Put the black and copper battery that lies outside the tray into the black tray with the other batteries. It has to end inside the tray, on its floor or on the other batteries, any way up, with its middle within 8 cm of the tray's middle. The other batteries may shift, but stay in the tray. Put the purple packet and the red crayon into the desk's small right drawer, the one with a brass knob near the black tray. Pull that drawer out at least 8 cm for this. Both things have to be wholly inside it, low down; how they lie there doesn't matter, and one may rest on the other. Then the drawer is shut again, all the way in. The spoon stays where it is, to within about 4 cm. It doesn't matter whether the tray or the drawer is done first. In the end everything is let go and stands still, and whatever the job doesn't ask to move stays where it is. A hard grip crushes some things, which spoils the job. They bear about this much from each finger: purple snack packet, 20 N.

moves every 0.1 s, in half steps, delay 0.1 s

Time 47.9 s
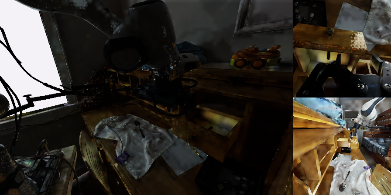C520 R526557350529591528425504566062e402451314

R397530501486492514500
R387540503484490516500
R407530500489494511500
R408534501489494511500
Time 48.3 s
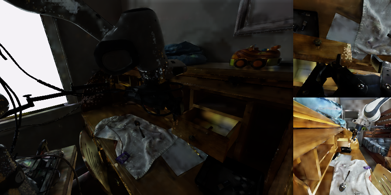C520 R516562352523594525421503562062e398450314

R405540501487494510500
R397548504486494511500
R417536501489496508500
R418538503490496507500
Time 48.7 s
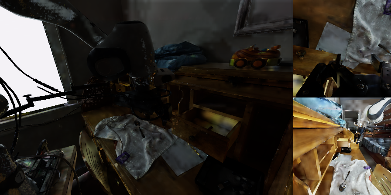C520 R505569354517596521418502558062e395449314

R419544501489496506500
R411554504487496507500
R428540501489498506500
R426544503489498503500
